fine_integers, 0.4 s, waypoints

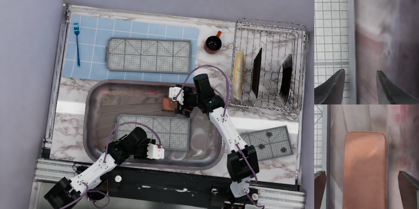R 358 9 104, -6 82 -58, 100 7 -2, 69. L 145 89 57, 3 -69 -73, -100 -7 3, 32. Camera 148 55 1505, 14 2 -99, 13 -99 0
35752,897,10417,-15855,-16790,-8051,6940,14509,8926,5689,18457,-17076,7086,3214

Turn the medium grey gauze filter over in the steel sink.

35765,801,10224,-15972,-16724,-7953,7025,15157,8561,2860,18378,-17100,7307,3358
